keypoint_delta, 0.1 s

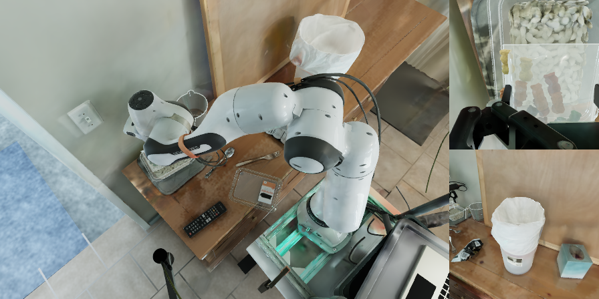R -249 963 473, -4 100 3, 53 5 -84, 87. Camera 1073, -1 89 45, 100 2 0

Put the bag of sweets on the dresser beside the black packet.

R498469501501500505505499497
